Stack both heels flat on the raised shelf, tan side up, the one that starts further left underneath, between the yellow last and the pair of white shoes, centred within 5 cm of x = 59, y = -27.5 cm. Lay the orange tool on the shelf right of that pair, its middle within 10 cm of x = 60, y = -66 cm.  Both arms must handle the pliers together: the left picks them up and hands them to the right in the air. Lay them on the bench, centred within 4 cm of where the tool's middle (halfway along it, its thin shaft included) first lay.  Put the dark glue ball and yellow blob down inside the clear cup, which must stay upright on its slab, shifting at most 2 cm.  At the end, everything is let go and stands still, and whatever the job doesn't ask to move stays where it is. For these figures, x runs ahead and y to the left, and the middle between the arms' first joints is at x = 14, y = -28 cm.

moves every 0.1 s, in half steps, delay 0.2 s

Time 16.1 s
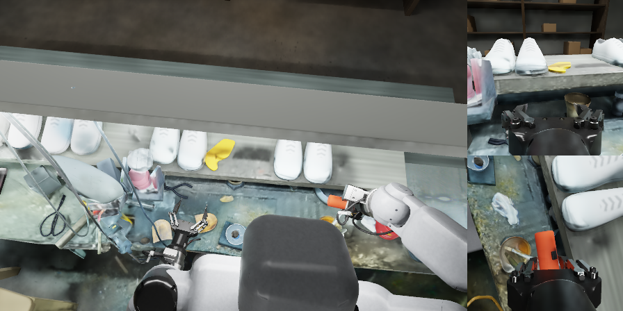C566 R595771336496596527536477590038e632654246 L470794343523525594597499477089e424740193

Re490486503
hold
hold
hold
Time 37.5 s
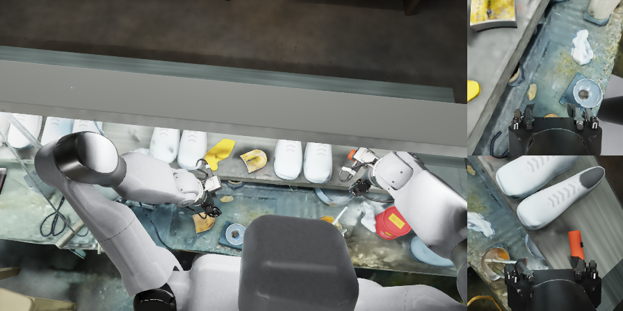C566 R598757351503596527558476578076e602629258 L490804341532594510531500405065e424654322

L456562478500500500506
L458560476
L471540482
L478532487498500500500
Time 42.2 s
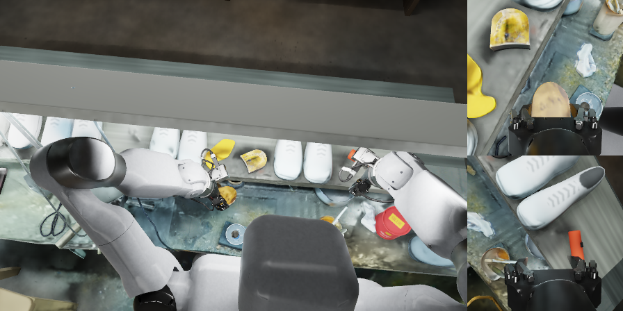C566 R598757351503596527558476578076e602629258 L498790348531594511538498408070e426648316

L565426578504498499490
L561456576
L556480567504498499490e570490524
L548496552e568494527
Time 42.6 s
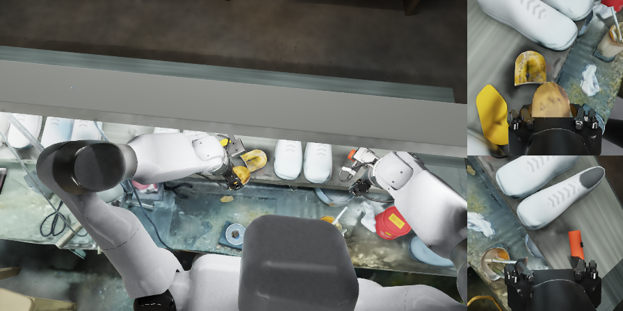C566 R598757351503596527558476578076e602629258 L509777362531594513540500408070e434642314

L532498538
L525504531500498500490
L524510525
L523512521
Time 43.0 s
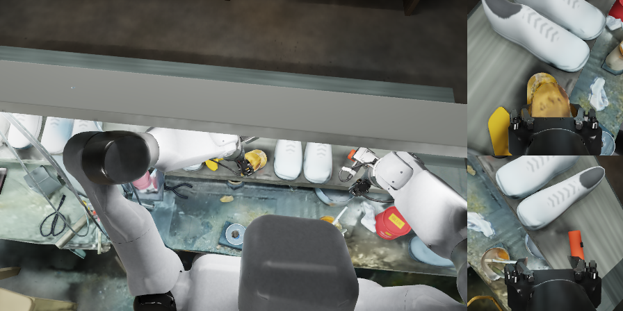C566 R598757351503596527558476578076e602629258 L516776370531594514541500409070e443642318

L519510518
L516506514
L514504510
L511506505
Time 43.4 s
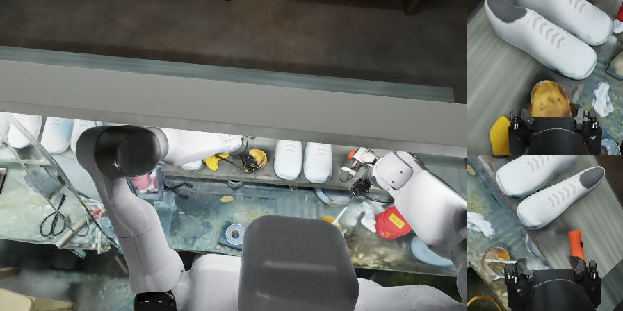C566 R598757351503596527558476578076e602629258 L520779375531594514542500409070e446644322

L508510503
L508512503
L509512505e496516517
L508508503e494514513
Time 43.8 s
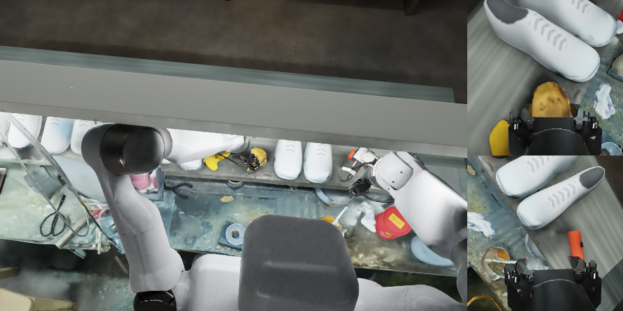C566 R598757351503596527558476578076e602629258 L521781376531594514542500409070e448646324

L506502501500500500519
L502498502500500500519
L502498500500500500516
L502500500500500500505
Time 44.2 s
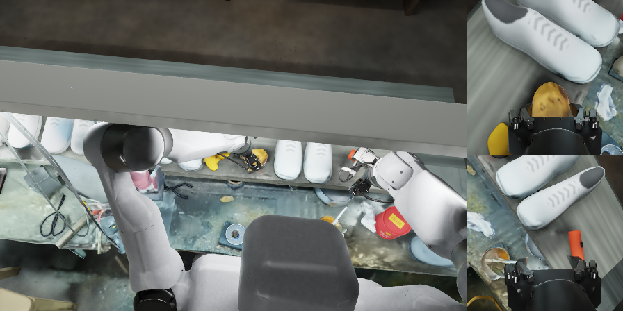C566 R598757351503596527558476578076e602629258 L522782376531594514542500409084e447647326

hold
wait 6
L495478495
L490456489
L476454471502500498473
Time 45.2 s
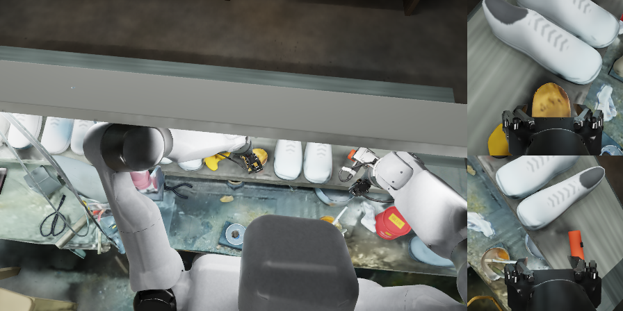C566 R598757351503596527558476578076e602629258 L522781376531594514542500409088e446647325

L461470453502500498473
L449482442500502500480
L469488464500502500495e488474461
L475510467500502500489e499484476
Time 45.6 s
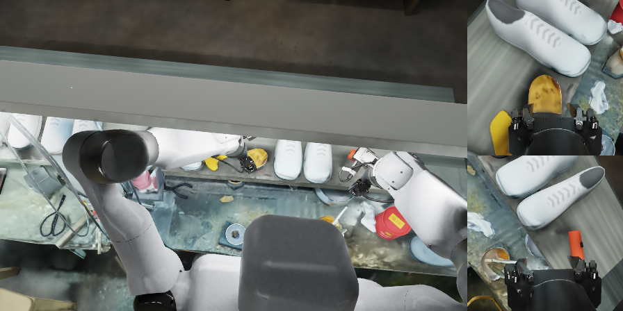C566 R598757351503596527558476578076e602629258 L515774368531594514541500409062e440642317

L466532458500502500489
L460544443498500500492
L475528463
L483534468
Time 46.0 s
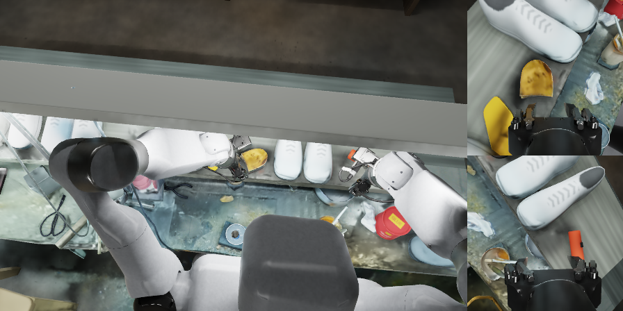C566 R598757351503596527558476578076e602629258 L509778361532594514541500409051e437641314

L482550470502502498500
L475566453
L483544466
L485544468
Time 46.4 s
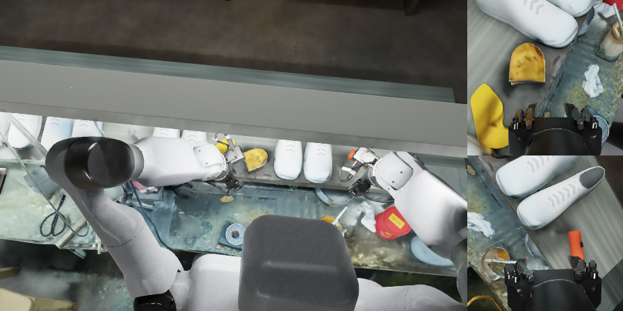C566 R598757351503596527558476578076e602629258 L506787356532593515540501408051e435643316

L484552470
L477566455498502500500
L485544468
L486548474
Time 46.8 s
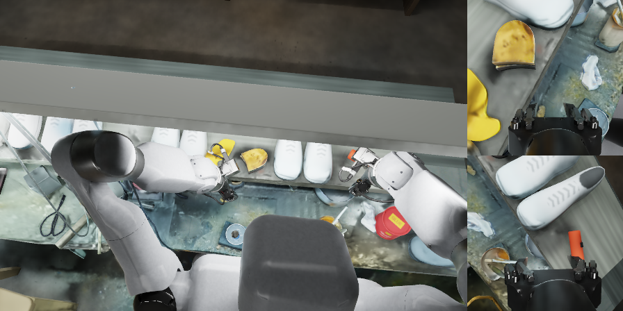C566 R598757351503596527558476578076e602629258 L503795351533593515540501408051e435647321

L485558482
L478572473498502498500
L483548478
L484548498
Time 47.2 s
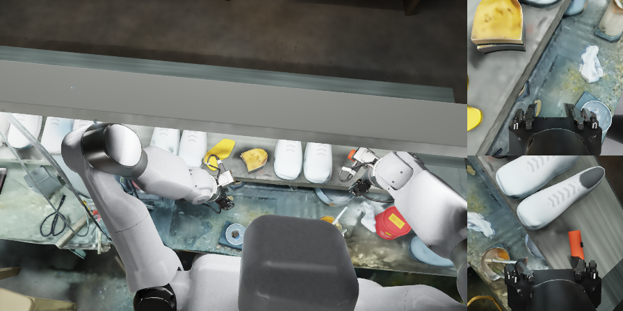C566 R598757351503596527558476578076e602629258 L500807346534593515538501407051e435655329

L486558518
L481568521
L486546512
L488534516
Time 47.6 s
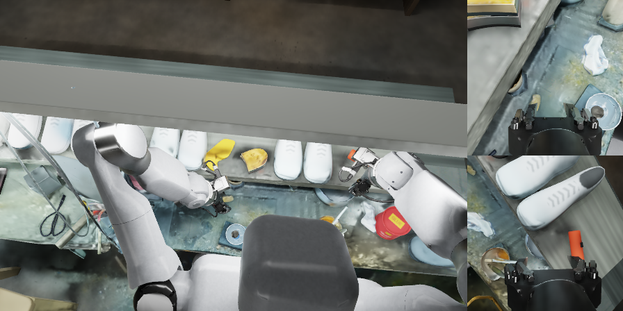C566 R598757351503596527558476578076e602629258 L498816347534593514538500407051e435663334

L493530521500502500500
L491530521
L494524517
L494520513
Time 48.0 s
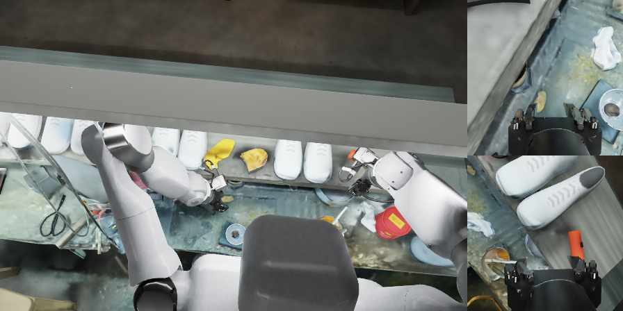C566 R598757351503596527558476578076e602629258 L496824351534593514538500407051e436669339

L497516510
L497514508
L497512506
L497512506
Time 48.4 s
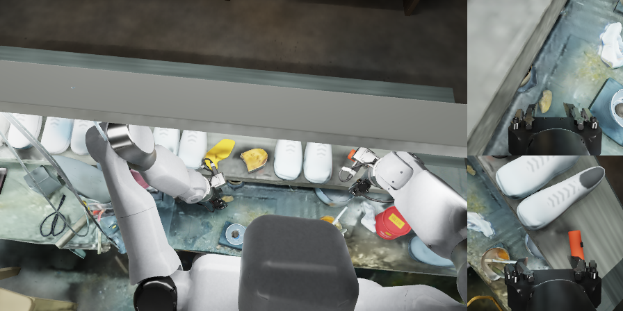C566 R598757351503596527558476578076e602629258 L495827354534593514538500407051e437672341

L497512508
L499508504
L498504500
hold
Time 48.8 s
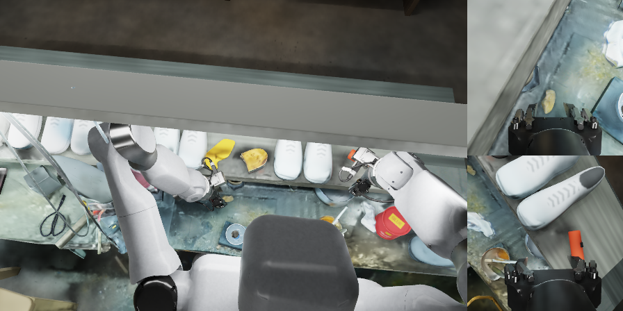C566 R598757351503596527558476578076e602629258 L495829355534593514538500407051e437674342

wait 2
L506518503500506498500
L515534506500508498500
L513540506
L515536506500504500500
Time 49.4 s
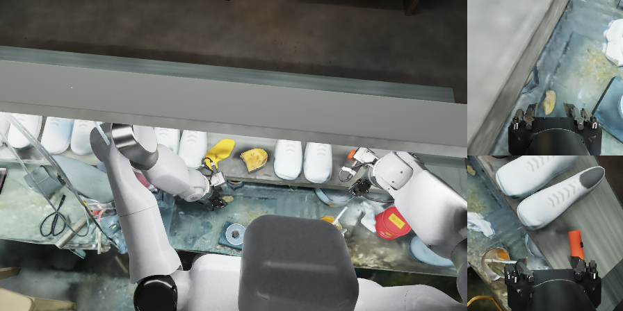C566 R598757351503596527558476578076e602629258 L495832356535593513535500407051e438676343

L509520505502502500464
L506506503502500500464
L500502500500500500474
L500500498500500500486
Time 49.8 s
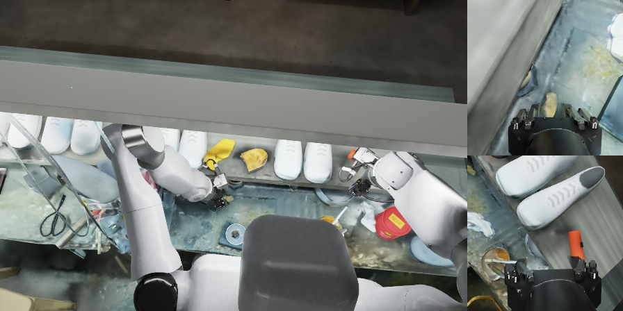C566 R598757351503596527558476578076e602629258 L497837357535593513534500406035e441681345

L500500498500500500486
L500500498500500500486
L500480488
L503458477500502500490
L509438452500506500490
L514430427500510500490e481442468
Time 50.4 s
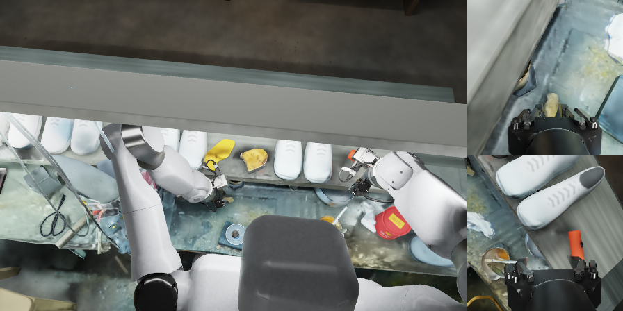C566 R598757351503596527558476578076e602629258 L498834354535593512533500406029e440678344

L519428408500512500490e483444468
L525428408500512498490
L524448414500512498490
L520466425500510498490
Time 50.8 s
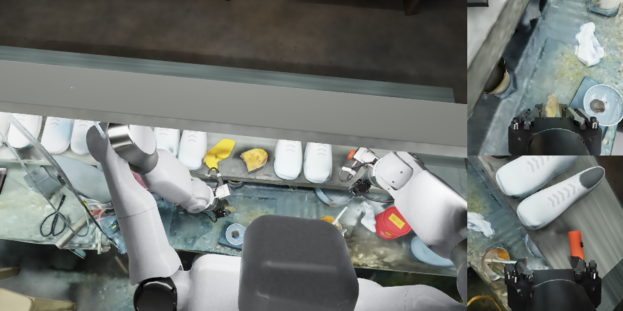C566 R598757351503596527558476578076e602629258 L501820338536593510526500403029e438669339

L518476427500510500490
L514484456500506500490
L514504454500506500490
L515518447500506500490
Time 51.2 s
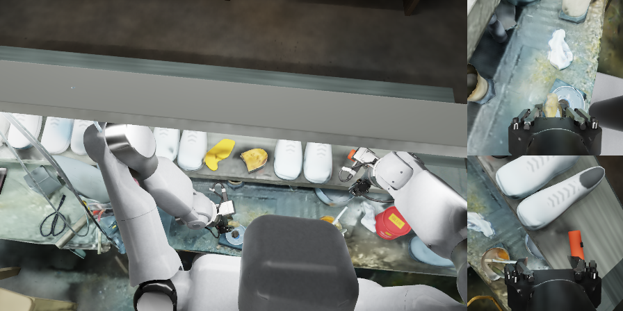C566 R598757351503596527558476578076e602629258 L504816326536593508521500402029e439666338

L514518440496506499490e501544524
L508520469e488542518
L505524489
L502516498500500500514
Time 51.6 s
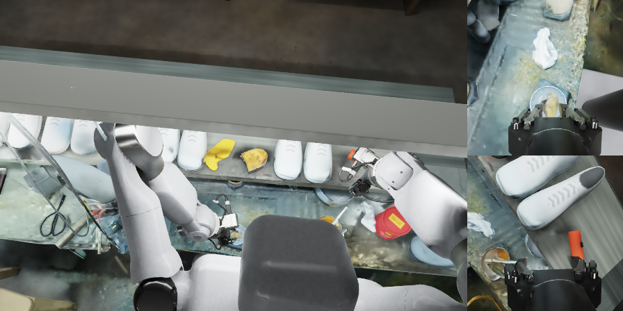C566 R598757351503596527558476578076e602629258 L506819317537593506517500401029e442671341

L502506500502500500512
L502500502502500500509
hold
hold
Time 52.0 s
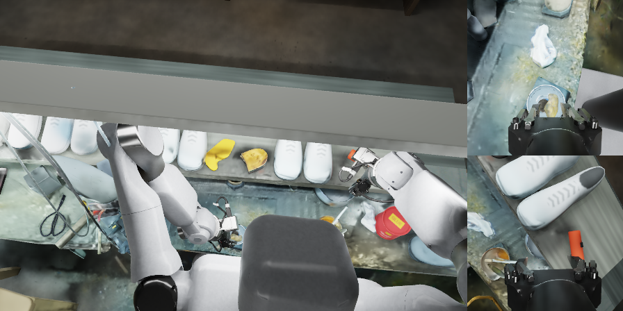C566 R598757351503596527558476578076e602629258 L506822317536593507517500402040e441675343

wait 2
L497478505
L493456509
L468436531502500500495
L448426546502500500495e425404410
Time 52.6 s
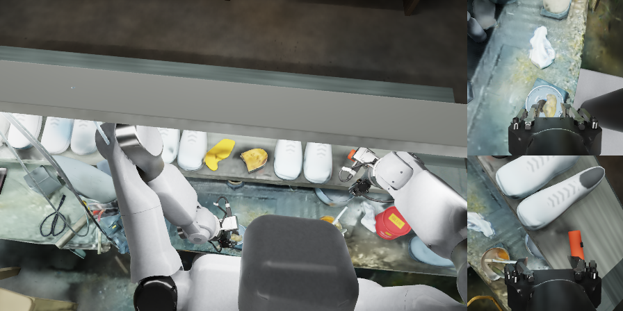C566 R598757351503596527558476578076e602629258 L506819316537593506517500401040e440672341

L461454540e447440437
L487484520
L496498501
L496500503
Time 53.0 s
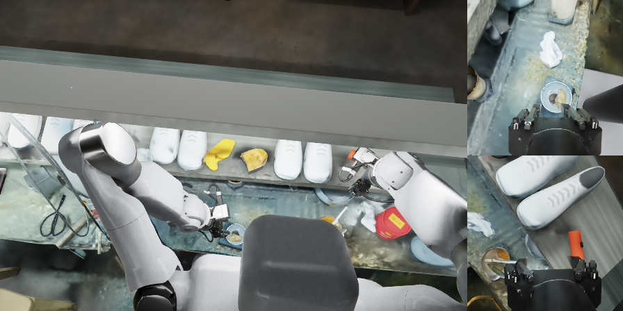C566 R598757351503596527558476578076e602629258 L500808322537593506516500401036e431658329

L496500503
hold
hold
hold
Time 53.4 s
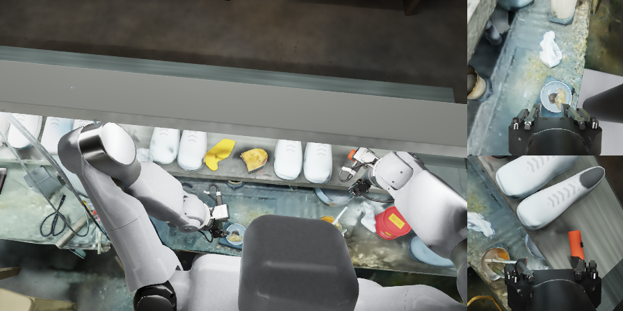C566 R598757351503596527558476578076e602629258 L499808322537593506517500401036e431659330

hold
L475520512501504510500e511504509
L409564543507520535500e540514529
L326604587513538567500e576532552
L275608635522548586500e598548565
L275578665526552587500e604558562
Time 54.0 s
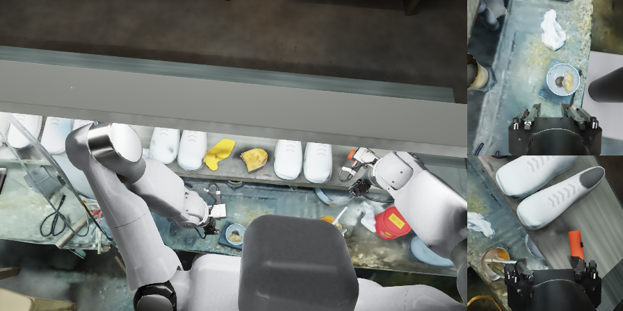C566 R598757351503596527558476578076e602629258 L486817328520598507505506400036e436660333

L319540661525546575500e594558549
L393514616517530548500e563542530
L461504550507514519500e528520512
L491502509501504506500
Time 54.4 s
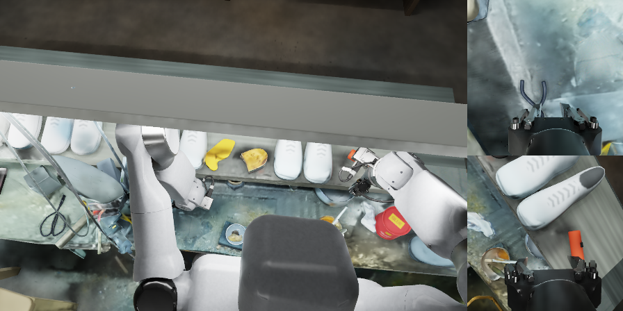C566 R598757351503596527558476578076e602629258 L445829360469591527464515408036e453670343

hold
L502504498
L504502497
L504502497
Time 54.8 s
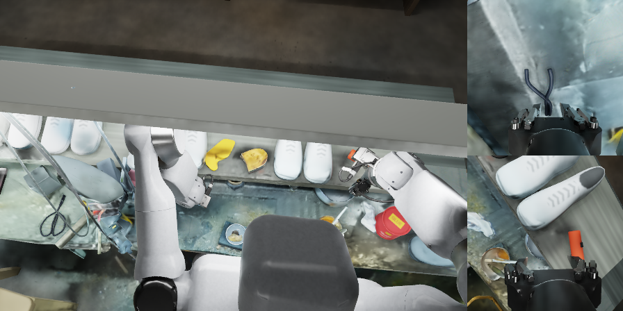C566 R598757351503596527558476578076e602629258 L443829362467590528462514409036e456671344

L504502497
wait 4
L494514513500498498500
L488530526500496498500
L482536529
L485536522
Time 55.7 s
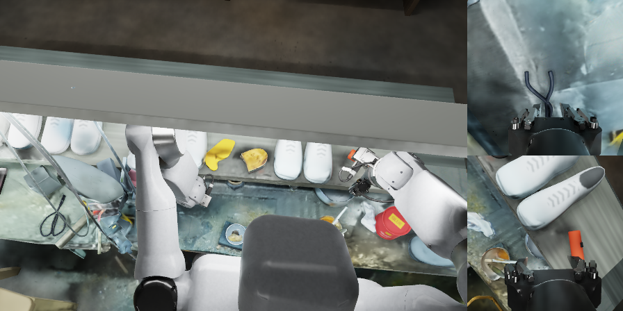C566 R598757351503596527558476578076e602629258 L443831363467590527462514408036e456673345

L490524512500498500486
L493512505500498500486
L496508501500498500485
L498504500500498498492e490504501
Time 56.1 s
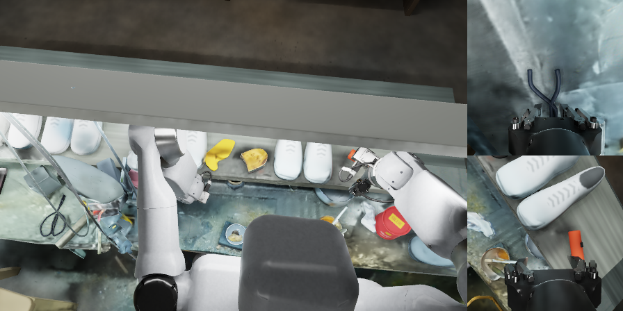C566 R598757351503596527558476578076e602629258 L441836366467590527463514408028e456678347

hold
hold
hold
hold
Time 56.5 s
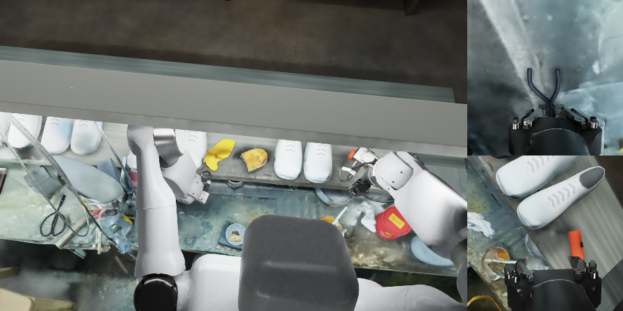C566 R598757351503596527558476578076e602629258 L441837366467590527464514408018e455679347

L500502500500500500483
L500502500500500500483
L500502500500500500487
L500502500500500500488
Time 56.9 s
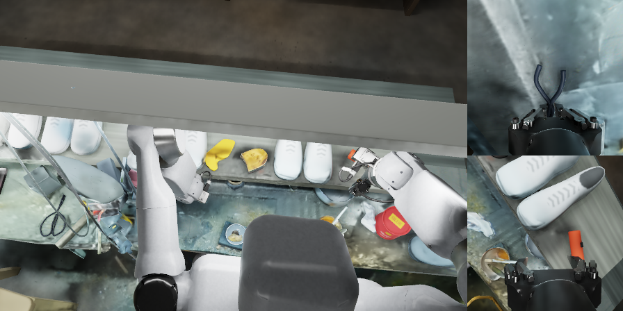C566 R598757351503596527558476578076e602629258 L441837366467590527464514408013e455679347

L500502500500500500488
L500502500500500500489
L507482489
L513464478
L532458467
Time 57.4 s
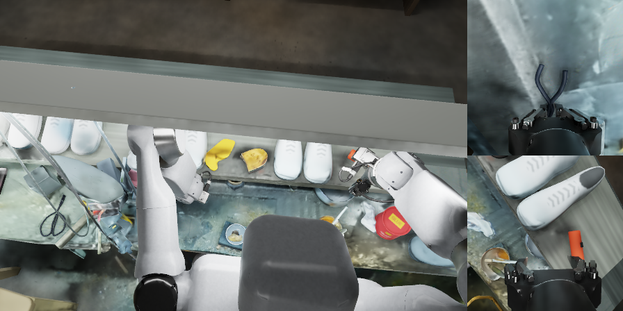C566 R598757351503596527558476578076e602629258 L441836366467590527464514408013e455678347

L545464461502500498490
L554472456
L552472456498500498490
L557472458e535476489
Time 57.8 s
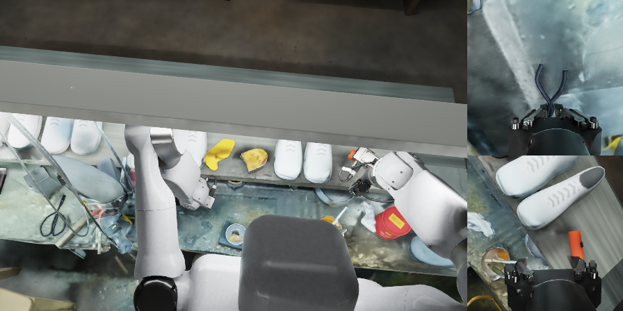C566 R598757351503596527558476578076e602629258 L447830359467591527465515407013e456673345

L557470460500500498490e539474488
L569458458497498492490
L581446456494494487490
L587432470493492481490
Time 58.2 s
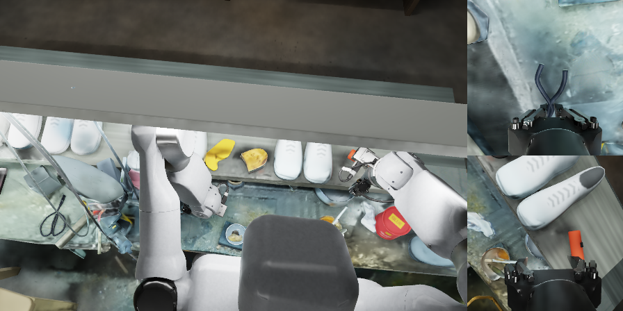C566 R598757351503596527558476578076e602629258 L460824348470592523467513406013e460666341

L583426476491490479490e484420444
L583420488490488475490e475418435
L582418496492488473490
L581416501492484471490
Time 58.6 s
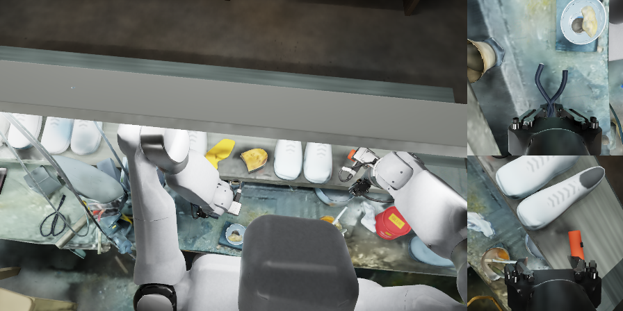C566 R598757351503596527558476578076e602629258 L476812341480597515475510404013e457655334

L580418497490484471490
L583418500490484471490e463454439
L583416500490486471490e472458441
L548446507496492484490
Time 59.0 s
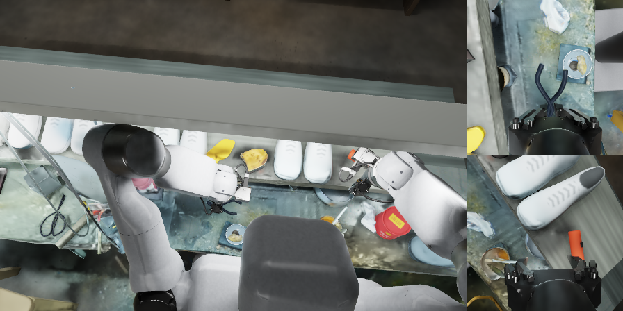C566 R598757351503596527558476578076e602629258 L494795338502600503489503401013e447644322

L516480510501496496490
L499498504
L499498504
hold
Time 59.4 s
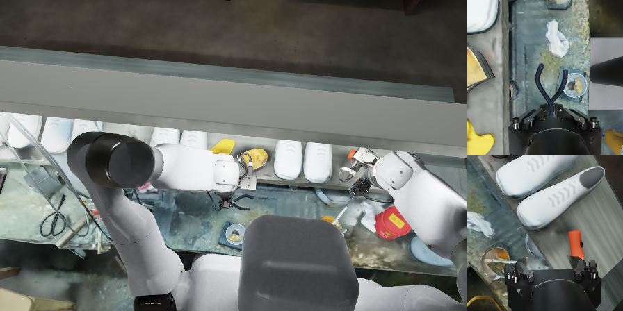C566 R598757351503596527558476578076e602629259 L500789339508600501493502400013e445640316

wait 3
R478506503500496502500e497498510
R423522513497484510500e487496540
R348546513495468523500e477496578
R288564502493456533500e467502610
R250572473487452540500e461512627
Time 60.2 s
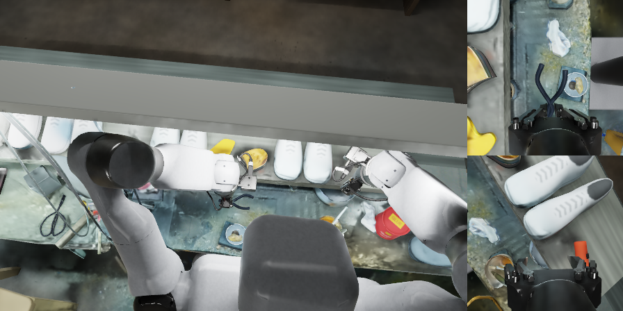C566 R587760353496596527553479582076e600629264 L500788339508600502493502400013e445640316

R239566442484454545500e460524631
R259550423482460545500e462532618
R307532420483470539500e469534595
R381516442488484526500e482524561
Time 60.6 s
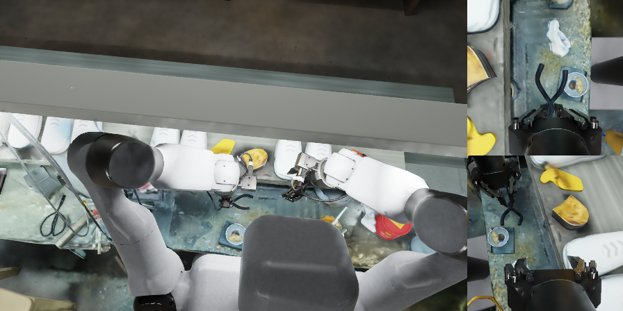C566 R537772347460591513528498596076e593631287 L500788339508600502493502400013e445640316

R454508474495494511500e493512525
R491502495
hold
hold
